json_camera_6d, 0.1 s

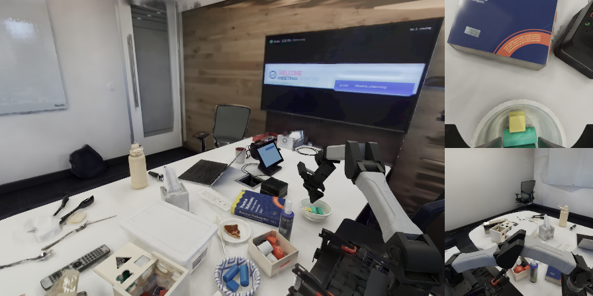R 431 241 1038, -42 78 47, 20 -42 88, 47. Camera 669, 3 -94 -34
{"arm": {"position": [0.431, 0.241, 1.038], "rotation": [-0.884, -0.467, -0.028, 0.196, -0.423, 0.885], "gripper": 0.047}}

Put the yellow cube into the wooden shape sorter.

{"arm": {"position": [0.430, 0.269, 1.047], "rotation": [-0.884, -0.467, 0.012, 0.220, -0.392, 0.893], "gripper": 0.047}}
